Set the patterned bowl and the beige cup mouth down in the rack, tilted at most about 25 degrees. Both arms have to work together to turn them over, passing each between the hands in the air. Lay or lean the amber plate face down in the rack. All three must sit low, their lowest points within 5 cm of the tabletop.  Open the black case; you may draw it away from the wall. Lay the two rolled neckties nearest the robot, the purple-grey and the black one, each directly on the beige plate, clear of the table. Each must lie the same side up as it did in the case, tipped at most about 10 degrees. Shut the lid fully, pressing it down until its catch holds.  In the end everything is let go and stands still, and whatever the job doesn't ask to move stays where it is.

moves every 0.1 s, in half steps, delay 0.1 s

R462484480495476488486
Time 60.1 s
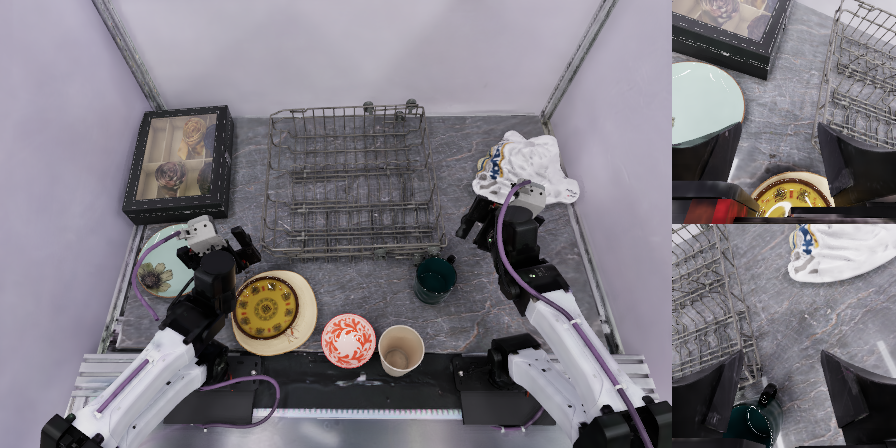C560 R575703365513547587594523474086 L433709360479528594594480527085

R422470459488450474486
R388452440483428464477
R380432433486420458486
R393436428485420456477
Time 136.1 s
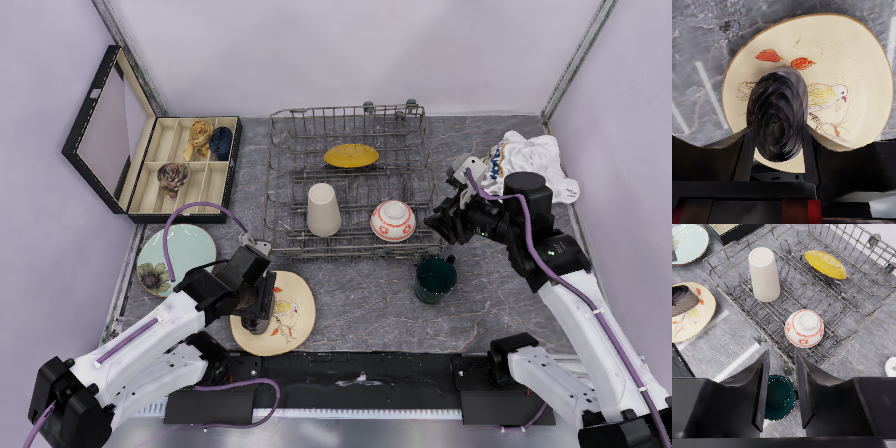C560 R539678357431539561567501575028 L448730329509591540598499481047

L500500500500500500515
hold
R502498501 L508494509505500497500
L509492511507500495500
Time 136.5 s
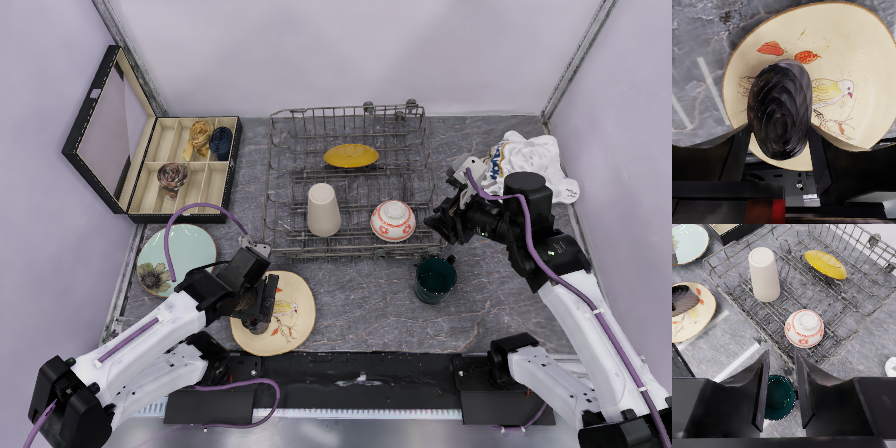C560 R539678357431538561567501575028 L447731327507592538598501481062

L509492511507500495500
L509462508507500495500
L508434507505500497500
L501408508
L497392513505496497500
L461408543504492498506
L427426572502490501506
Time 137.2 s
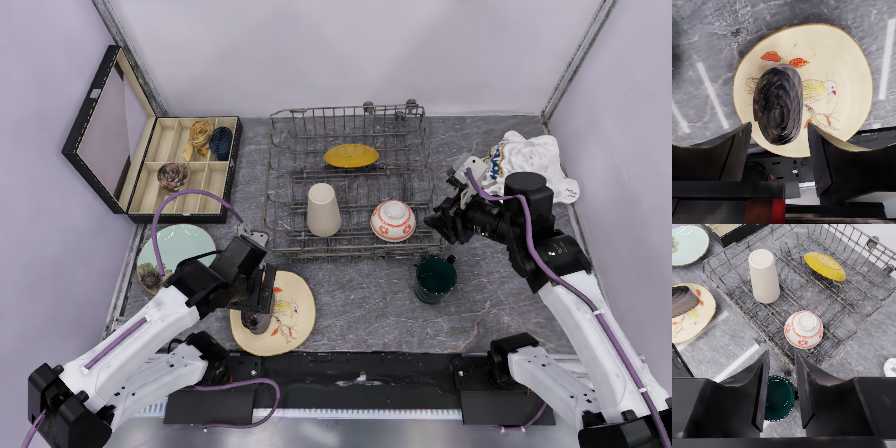C560 R539677357431538561567501575028 L448719330509591541598499482062

L405442600502490501511
L410448613503502500507
L421448625505512497510
L425442639514514493506
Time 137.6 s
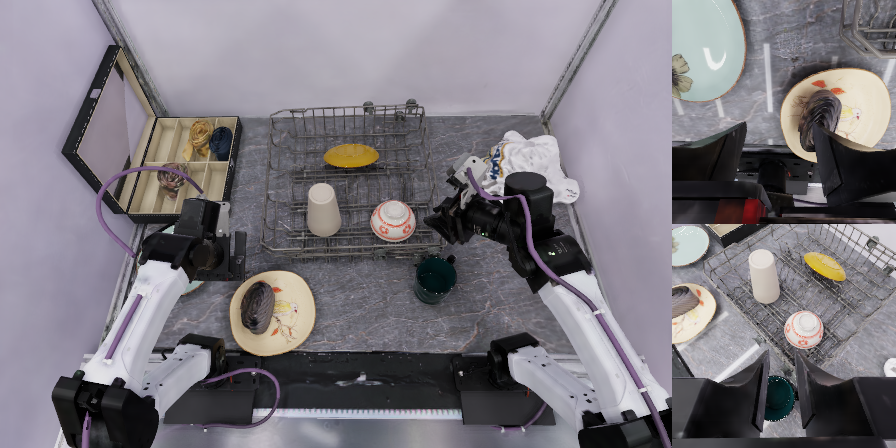C560 R539677357431538562567501574028 L430712343499592539600502499074

L421442649518514494510
L419446652522512496507
L419456649521512497505
L417464645520510496500
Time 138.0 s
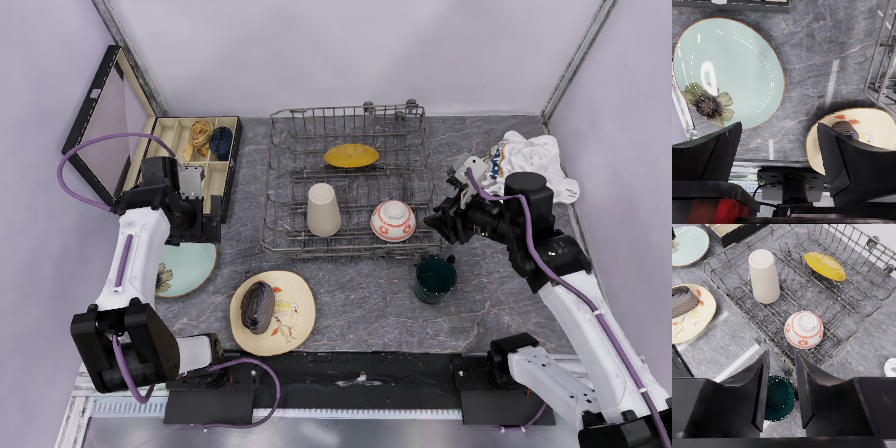C560 R539677357431538562567501574028 L416707362499592539600501501084

L415472644518510497500
L414476642517510496500
L412482641515510497500
L412486638515510497500
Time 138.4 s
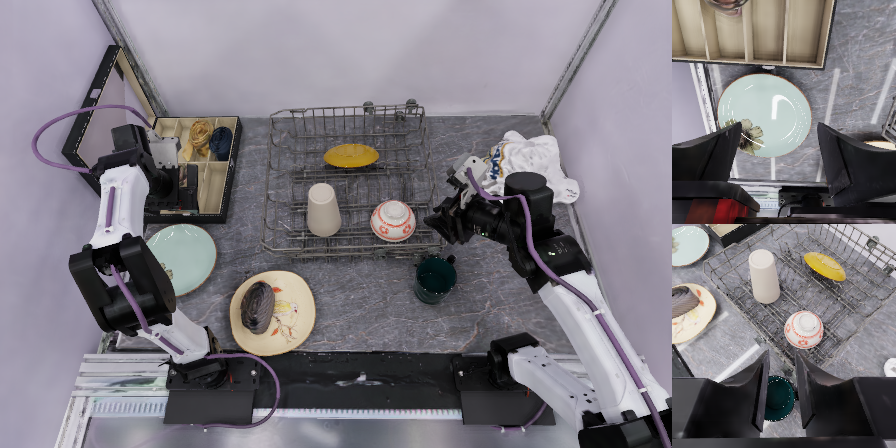C560 R539677357431538562567501574028 L401706382499591541600500501085

L416490631513510498500
L422494623511510496500
L444504602507510495500
L463516582505510494500
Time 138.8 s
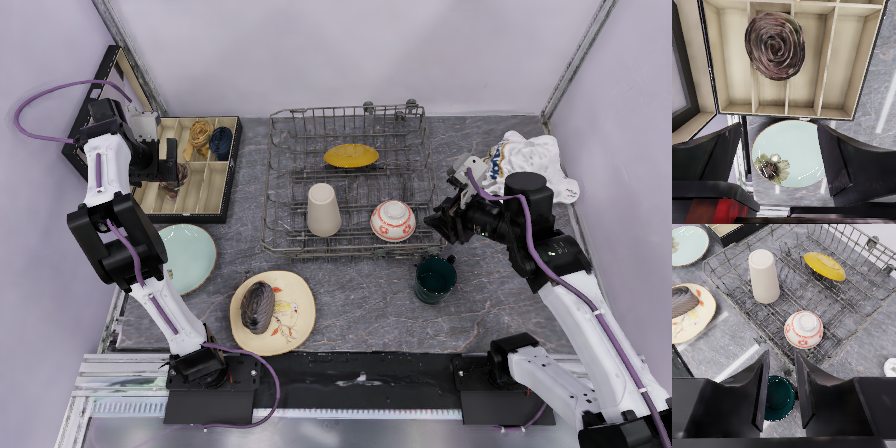C560 R539677357431538562567501574028 L385708402498590544600502501085

L490510545504508493500
L504498522504508493500
L509484511505506494500
L508476512508506497500
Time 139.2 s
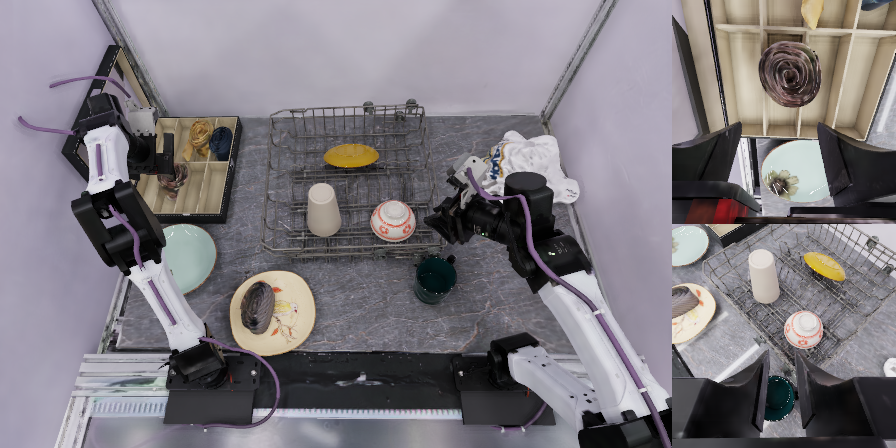C560 R539677357431538562567501574028 L381713409500590543600501499085

L507476514508506497500
L507478514508506497500
L506478511508504497500
L505488507505502497500
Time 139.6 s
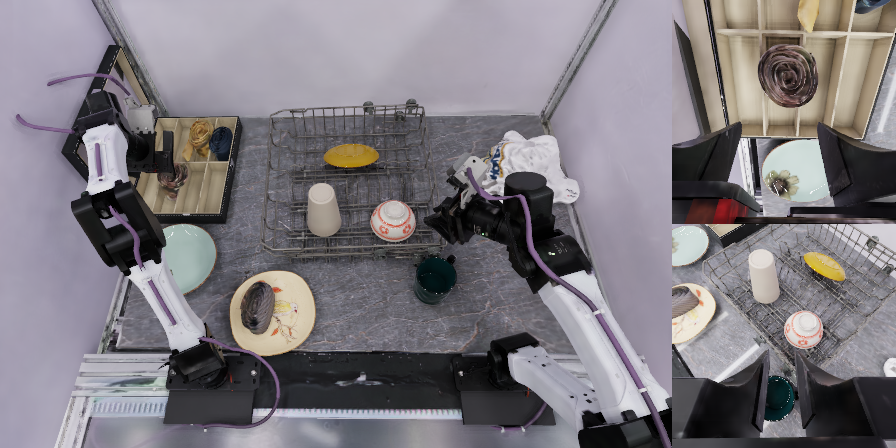C560 R539677357431538562567501574028 L382711410501590545600500498085

L504496501
L500496500
hold
L498496499
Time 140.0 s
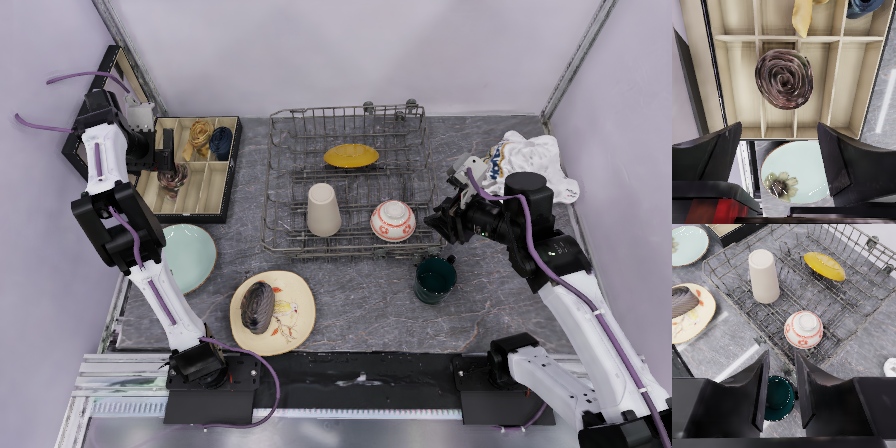C560 R539677357431538562567501574028 L383710410503589546600498497085

L498496499
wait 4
L499518510
L499538520
L498558530
L499578538
L502594541
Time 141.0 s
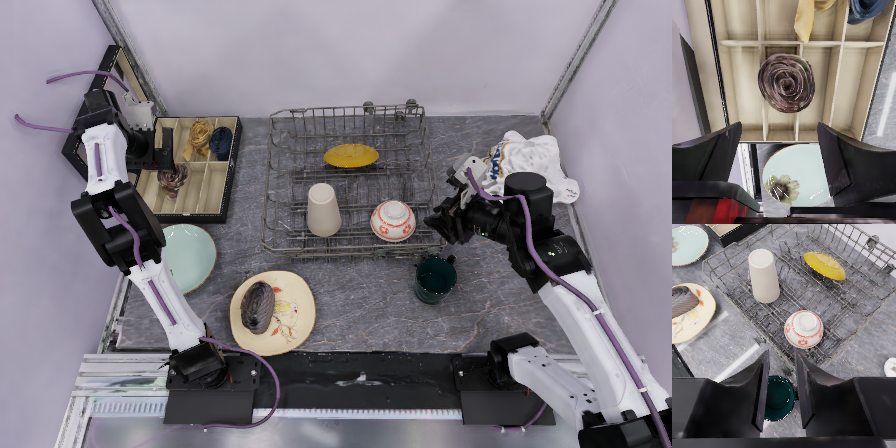C560 R539677357431538562567501574028 L382710412502588547600499497085

L503600537
L507590532
L509576529
L510556522
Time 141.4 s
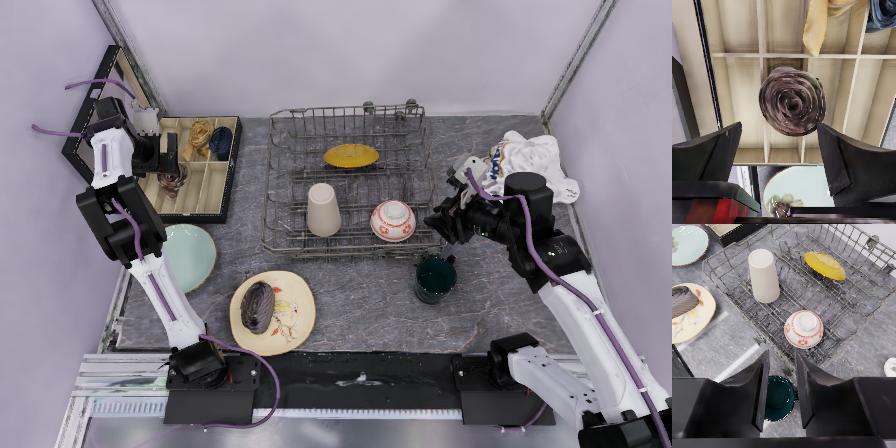C560 R539677357431538562567501574028 L380719416503588547600499497085

L509544513
L506538508
L508536507
L507536504
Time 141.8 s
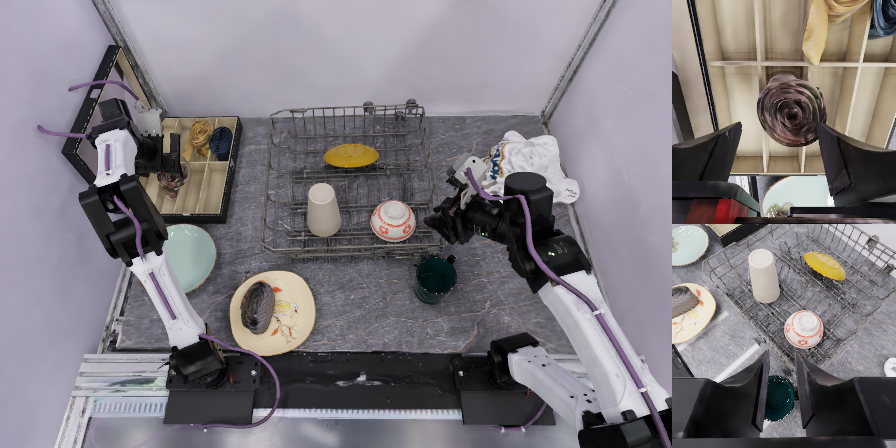C560 R539677357431538562567501574028 L381722418503588548600499497085

L509536502
L507534501
L507528498
L501514498
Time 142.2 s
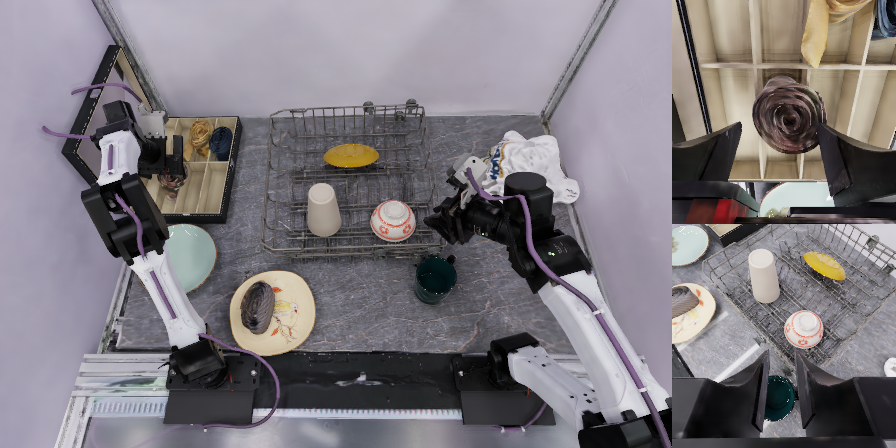C560 R539677357431538562567501574028 L381725419503588547600499497085

hold
L497494500
L497494500
L498494499
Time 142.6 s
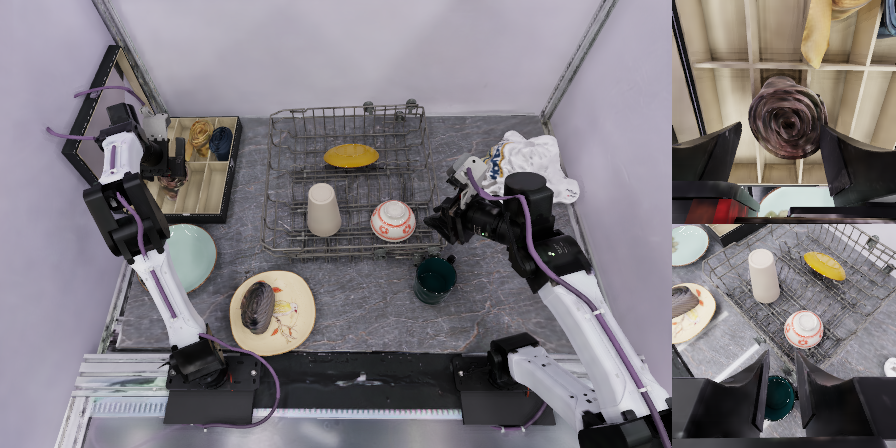C560 R539677357431538562567501574028 L382727419502589546600499498085

L498494499
L498494499
L500494500
L500494500
L500494500
L498494499
L500492500
L500488500
L502488501500500500460
L500488500500500500460
L500488500500500500460
L499488502502500501460
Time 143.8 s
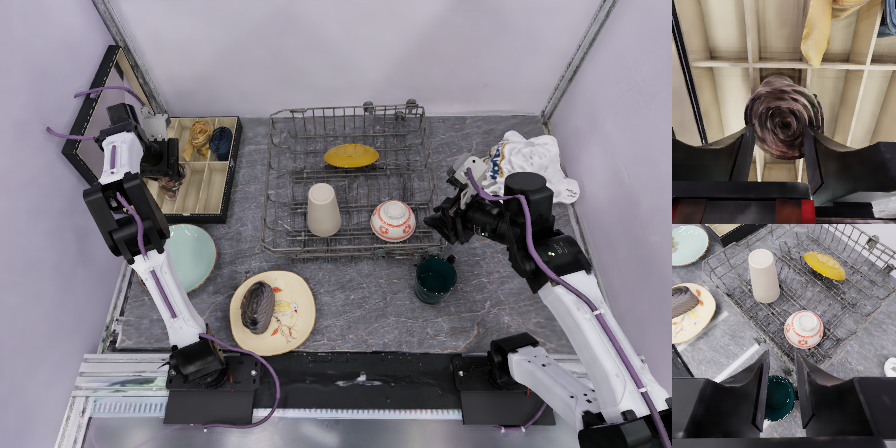C560 R539677357431538562567501574028 L382727418502589545600499498049

L500488503502500501460
L500486503502500501460
L497486503502500501460
L497488503
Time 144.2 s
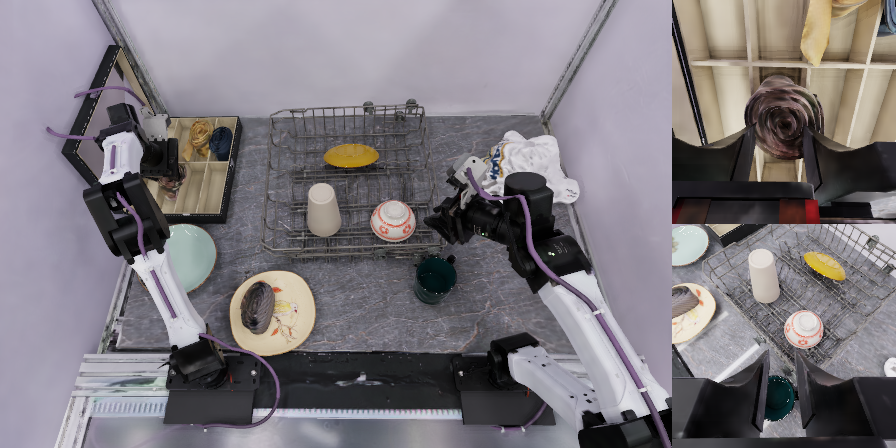C560 R539677357431538562567501574028 L382727418502589545600498498048

L497490503
L499494502
L499496502
L499496502
L499496502
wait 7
L499474502
L499452502
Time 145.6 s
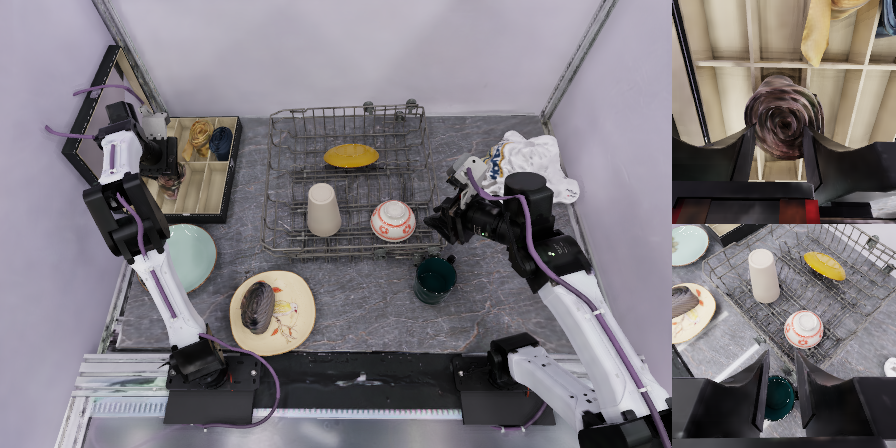C560 R539677357431538562567501574028 L382726419502589545600499498048

L501424496
L502414486
L508408467
L515402452
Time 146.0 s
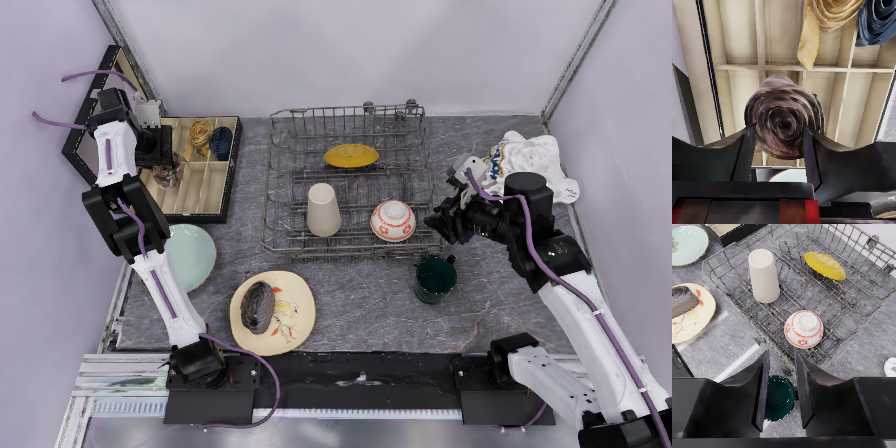C560 R539677357431538562567501574028 L382715420501588548600500498048

L540420411494504498490
L562434382494506498490
L582460357494508498490
L589478360498510499490
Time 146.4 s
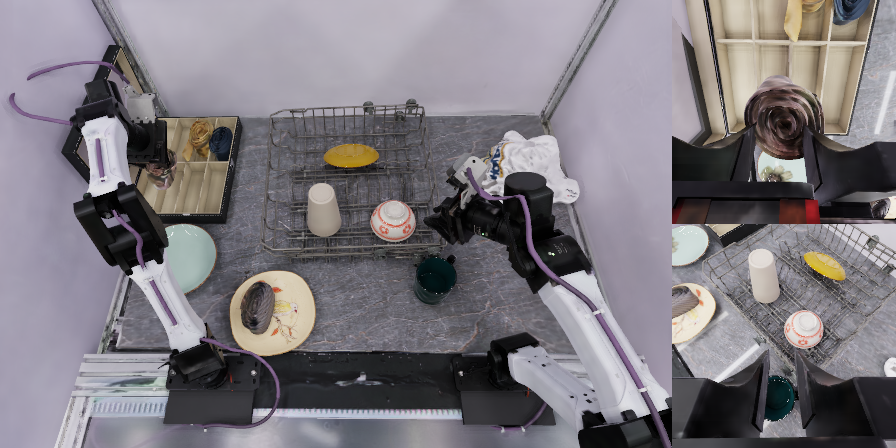C560 R539677357431538562567501574028 L387702407502589546600499497048

L589496373502512501490
L591510380502514501490
L588514383500512500490
L586512382500510500490
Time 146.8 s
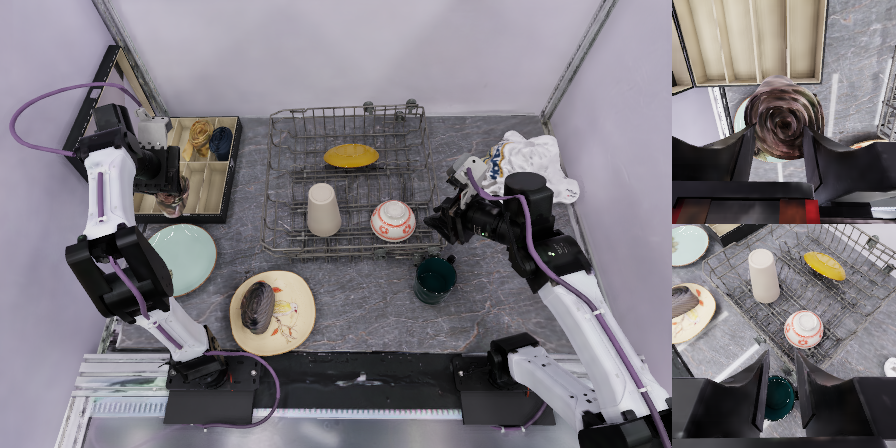C560 R539677357431538562567501574028 L401697384504589546600499493048

L585512380500508500490
L586514376498508499490
L587518372496506499490
L588522365491504498490
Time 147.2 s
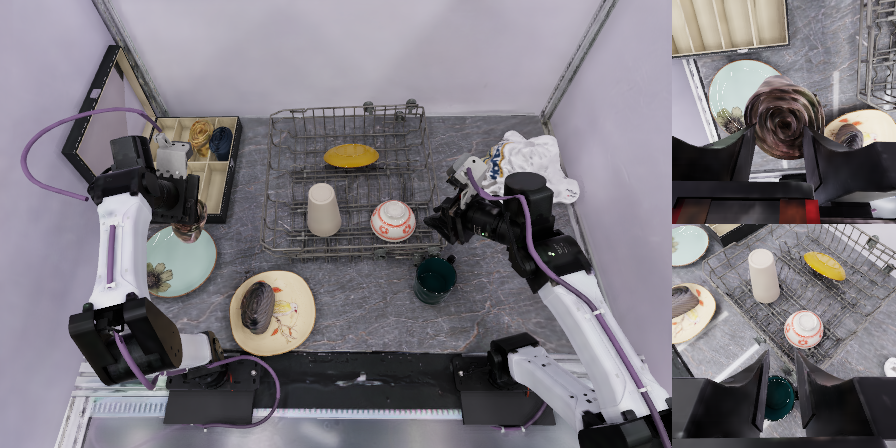C560 R539677357431538562567501574028 L415694366506586550599501486048

L591530362487502497490
L591534359483502496490
L589542376480498496490
L586548395477492499490
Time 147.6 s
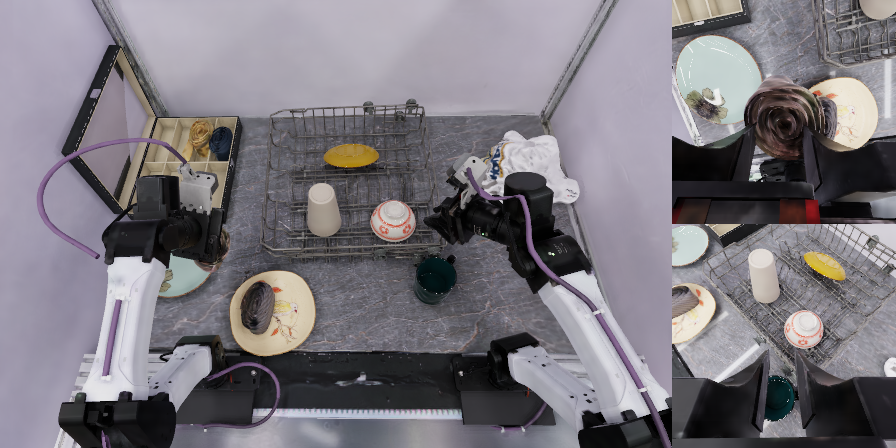C560 R539677357431538562567501574028 L429692348510584554598502479048

L583556419477486502490
L581560437479480503490
L576560452483476507490
L574556461488472508490
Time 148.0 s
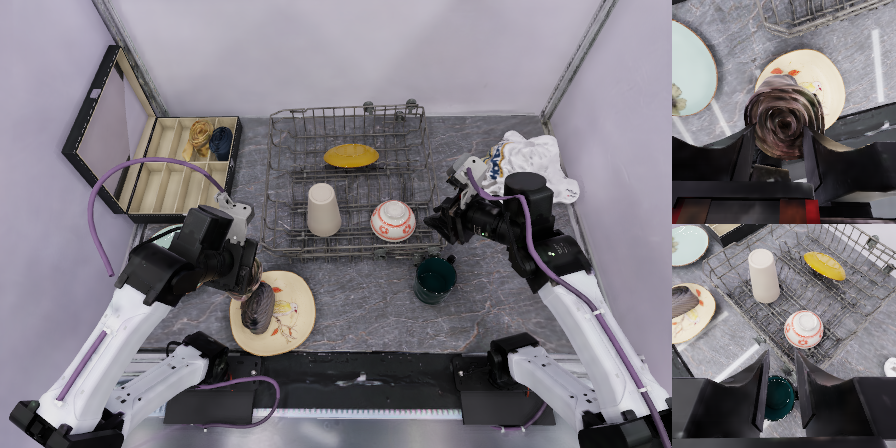C560 R539677357431538562567501574028 L448695332519585549595497469048

L574558469491470511490
L575564472494470510490
L547572485496472510490
L523576498501474508490
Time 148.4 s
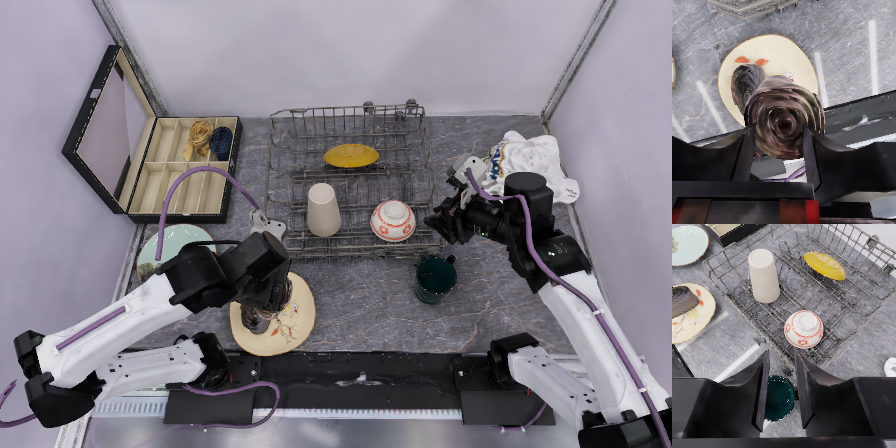C560 R539677357431538562567501574028 L462700324517588544596496471048

L504560511502478507490
L495540515505484507490
L498524514505490507490
L495524512503492508490
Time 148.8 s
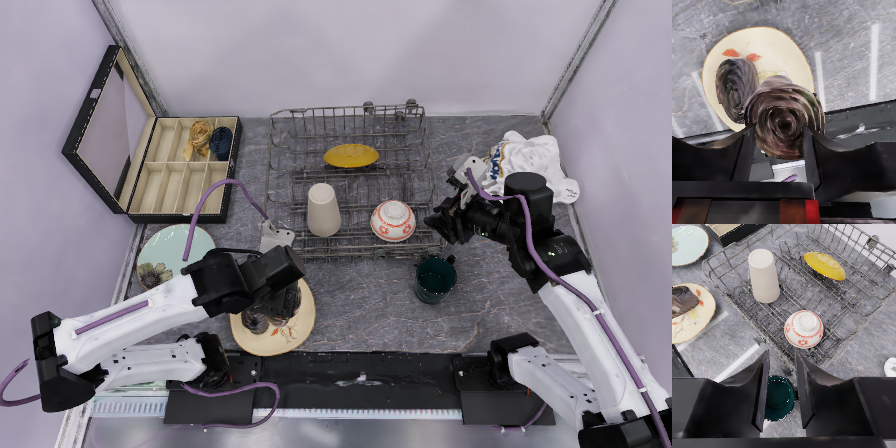C560 R539677357431538562567501574028 L464706324514589544597496478048

L491526508502494510490
L489526509502494510490
L489524506501496511490
L493516505501496508490
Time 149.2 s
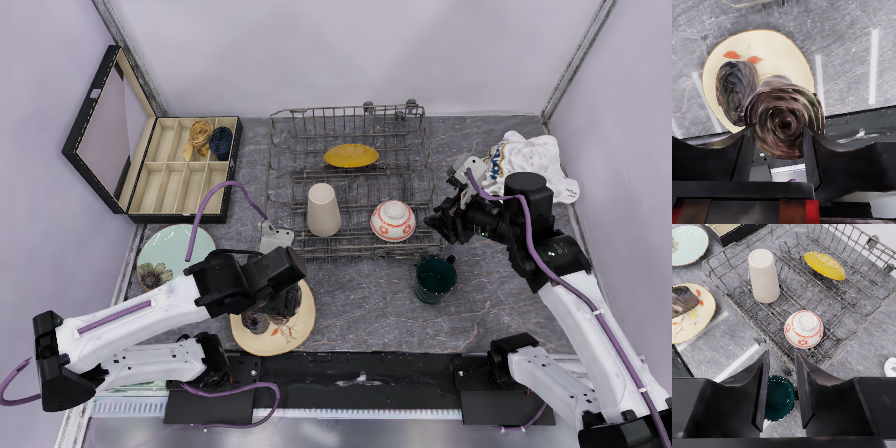C560 R539677357431538562567501574028 L464708325512588546598497480048

L497506503
hold
hold
hold
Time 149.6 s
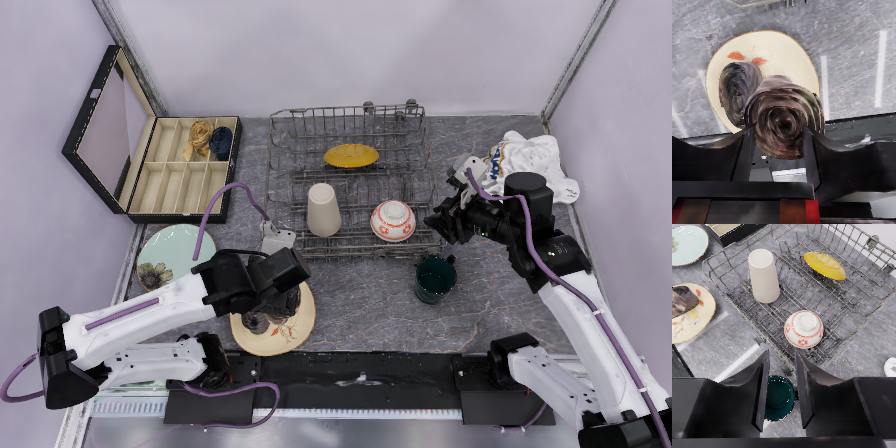C560 R539677357431538562567501574028 L464709326508588546598500482048

hold
L501518498
L503536500
L504550501
L507550501
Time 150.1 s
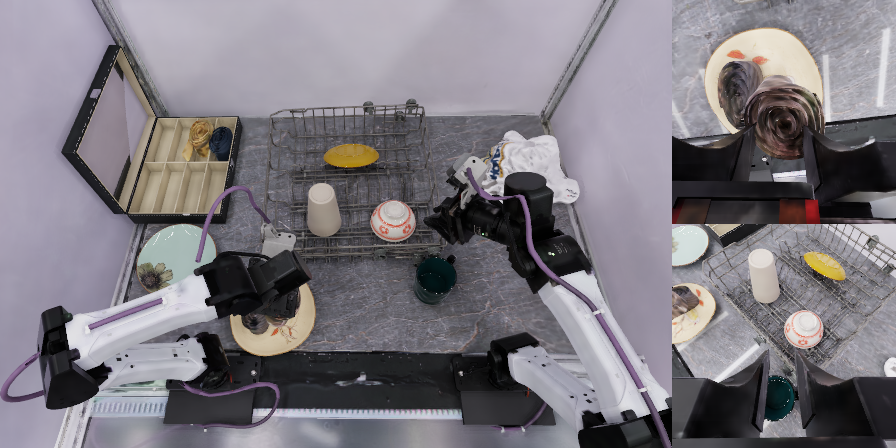C560 R539677357431538562567501574028 L463713325507589546598502482048

L512544505
L513542506502502494490
L513536506502502494490
L512530505502502494490
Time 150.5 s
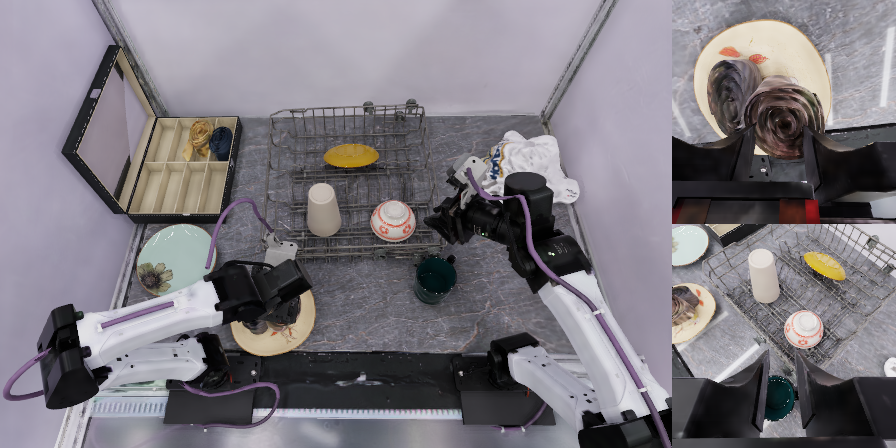C560 R539677357431538562567501574028 L463721325507589545598502482048

L513522503
L512520505
L510514504
L507508504
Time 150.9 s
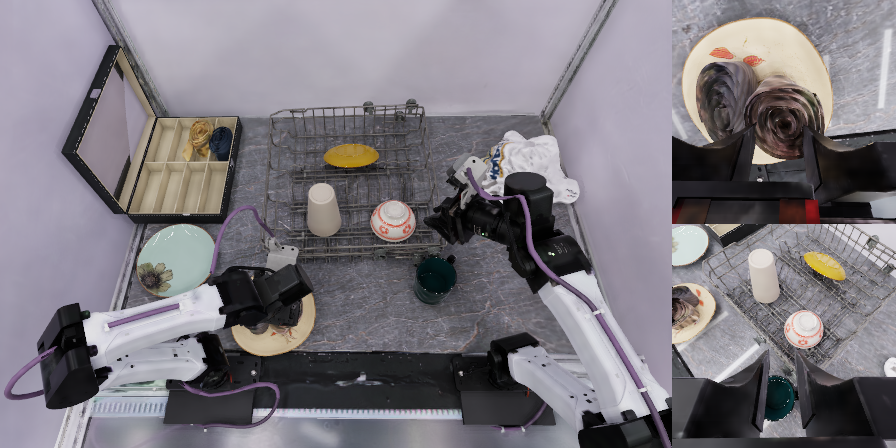C560 R540677357431538562567501574028 L463724325508588546598501482048

L507502501
L504500501
hold
hold
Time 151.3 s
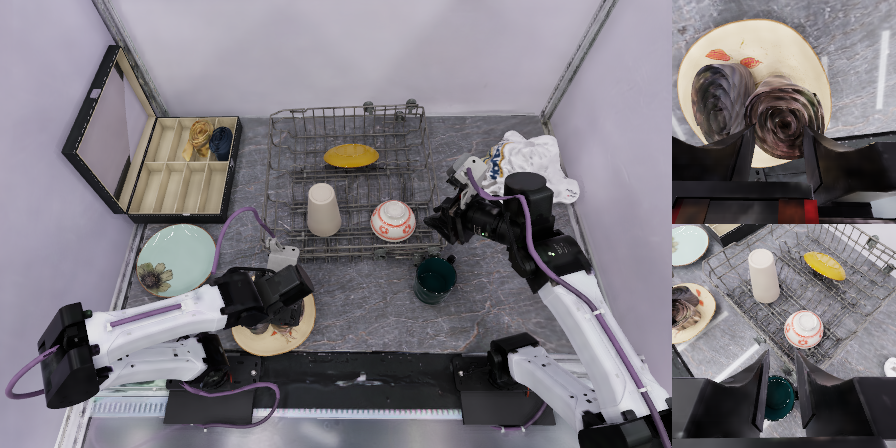C560 R540677357431538562567501574028 L464725325509588546598500482048

hold
hold
hold
L501500498499502502516
L501500498499502502516
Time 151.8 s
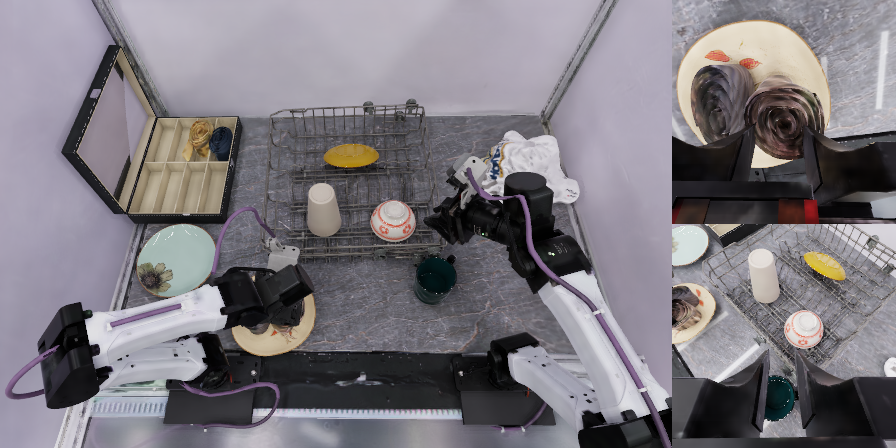C560 R540677357431538562567501574028 L464725326509588547598500482048

L501500498497502500515
hold
hold
hold
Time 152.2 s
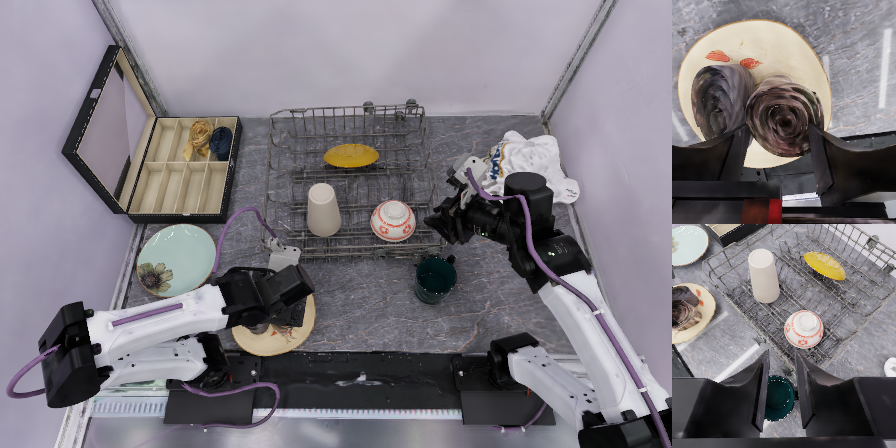C560 R540677357431538562567501574028 L464726326509588546598501481063

hold
L503468497
L502438494
L497410497502498501500
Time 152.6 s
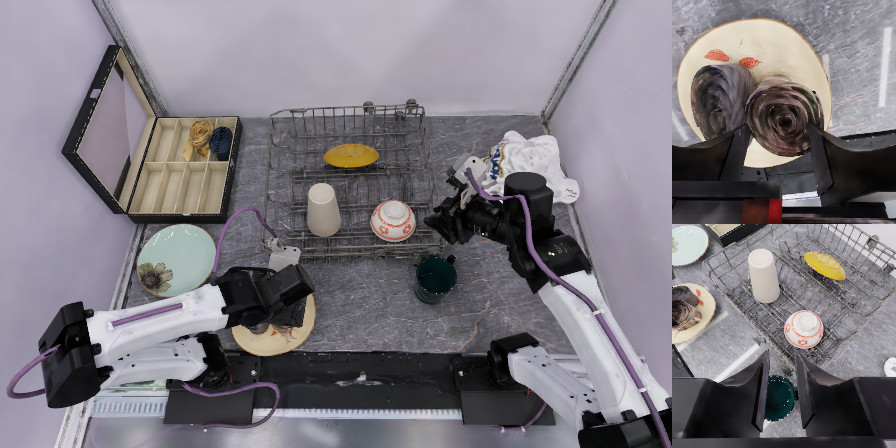C560 R540677357431538562567501574028 L464725325509589546598500480063

L487398500
L444410525507498519500
L402422552513496537500
L369430577519498551500
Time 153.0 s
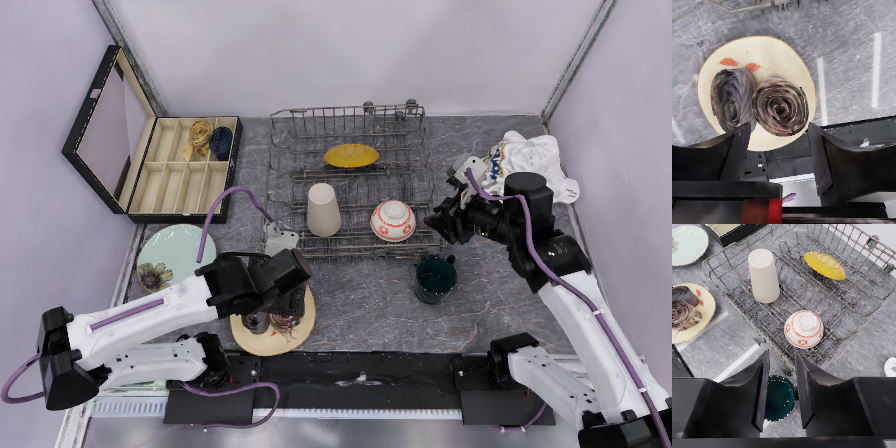C560 R540677357431538562567501574028 L465712327511587547598498480063

L356430593523502559500
L357428595524508563493
L360422601526510565493
L366418603527512563493
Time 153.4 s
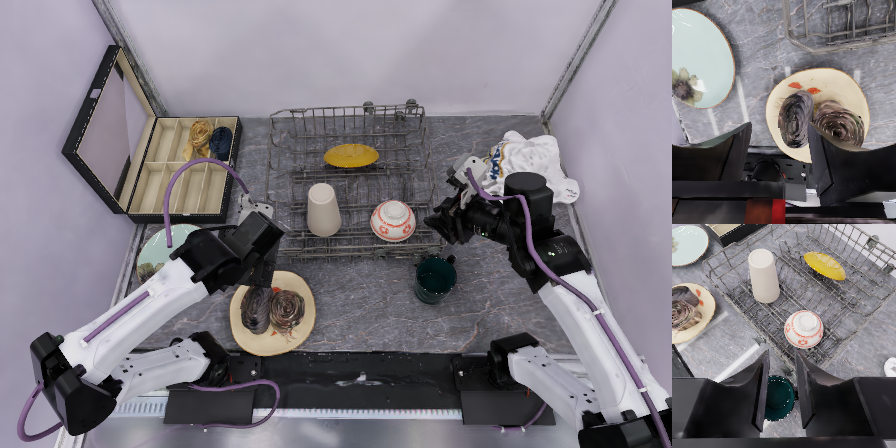C560 R540677357431538562567501574028 L444703341487583554596523487059

L372414611530512563500
L375410617531512562500
L378406622534512561500
L379404625534510561495
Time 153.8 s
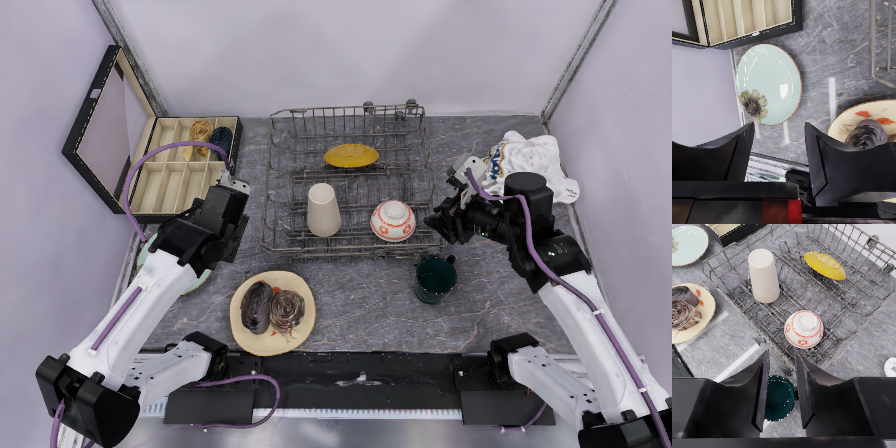C560 R540677357431538562567501574028 L424695355467571562586549489055

L379404628534510561495
L380406626531510562494
L381410625531508562500
L387414619529508562495
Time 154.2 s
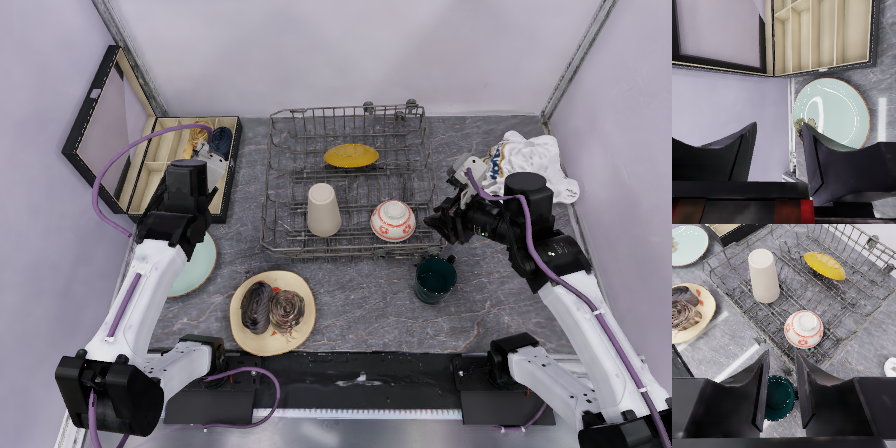C560 R540677357431538562567501574028 L404684371451552570570571495049

L395418615527508560500
L406426596521506558500
L417432581515504556500
L421440564510498556500
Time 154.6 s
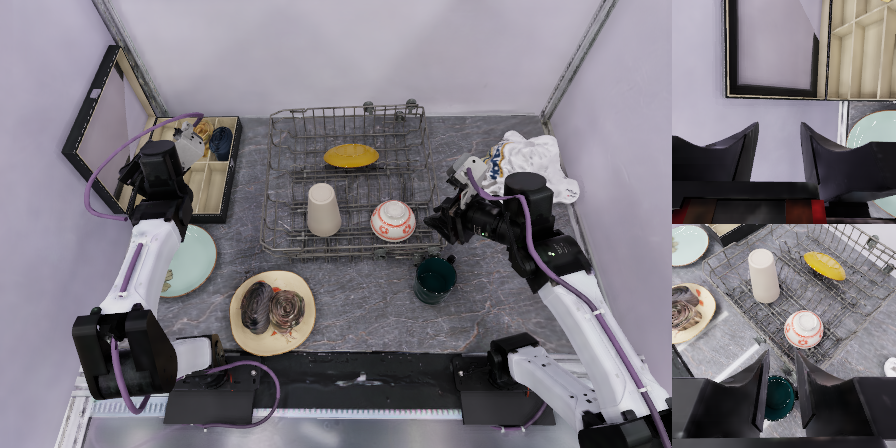C560 R540677357431538562567501574028 L387678386439534572548588499045

L419444554504494556500
L416450549501490559500
L411448542499486562500
L438446529505488546500
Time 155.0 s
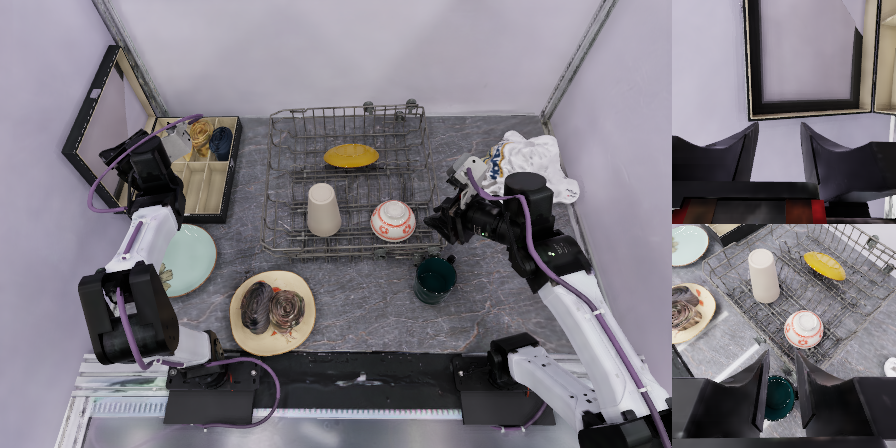C560 R540677357431538562567501574028 L374677394431521570525597495045

L467442514509492532500
L490436505516496519500
L497438500519498511500
L500450500518498507500
